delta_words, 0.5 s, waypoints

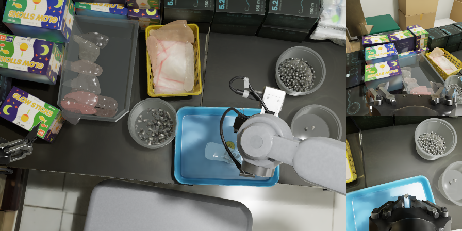R 180 1165 201, 7 96 27, 97 0 -26, 9. L -303 999 190, 34 60 72, 90 1 -43, 88. Camera 1268, 0 98 18, 100 0 0

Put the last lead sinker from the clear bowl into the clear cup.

R right 157 down 11 near 15 tipaway 3 tipright 1 close 9
